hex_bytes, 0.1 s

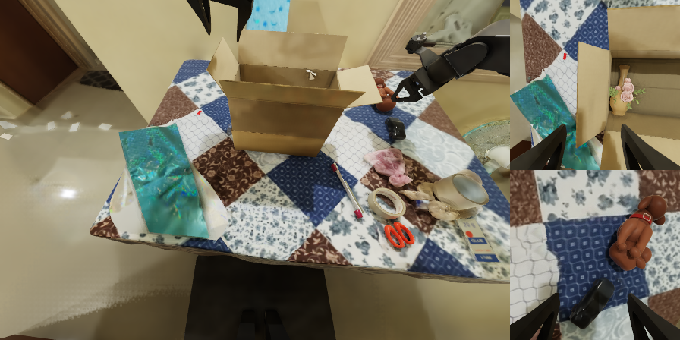R 449 304 443, -1 90 44, 82 -25 52, 65. L -57 133 376, -14 95 29, 98 17 -8, 51. Base. Camera 435, 0 87 50, 100 -1 0

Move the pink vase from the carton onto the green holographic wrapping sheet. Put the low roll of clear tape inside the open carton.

79F78A7D08497FB72261D7FF83480A8167FE7FF7E2800800800
